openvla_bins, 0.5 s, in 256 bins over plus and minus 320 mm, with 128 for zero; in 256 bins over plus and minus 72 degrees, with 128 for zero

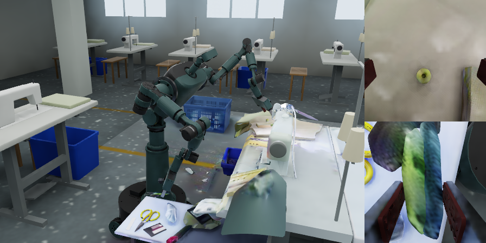R -105 401 1798, -37 85 36, 12 -34 93, 31. L 601 -64 2241, 54 70 47, 34 32 -88, 85. Base. Head 5 60. Camera 806, 0 -94 -34

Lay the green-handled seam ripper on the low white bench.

128 132 129 127 128 128 57 128 128 128 128 128 128 255 128 128 128 128 128
